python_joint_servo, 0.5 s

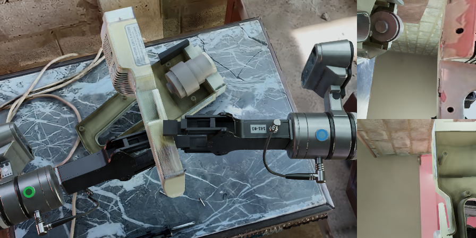R joints 13 111 -68 -105 -74 -81 214, 321 -29 222, 26 96 0, 1 -1 -100, 44. L joints -23 -109 83 80 66 80 -198, 335 -14 161, 11 -99 0, 14 1 99, 33. Camera 119 21 790, 36 -10 -93, -26 -96 0
right.servo_j([0.229, 1.938, -1.180, -1.838, -1.285, -1.416, 3.729])
right.gripper.move(0.044)
left.servo_j([-0.397, -1.895, 1.444, 1.396, 1.156, 1.393, -3.457])
left.gripper.move(0.033)

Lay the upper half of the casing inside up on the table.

right.servo_j([0.230, 1.918, -1.232, -1.840, -1.277, -1.363, 3.722])
right.gripper.move(0.043)
left.servo_j([-0.396, -1.891, 1.452, 1.396, 1.151, 1.389, -3.454])
left.gripper.move(0.015)
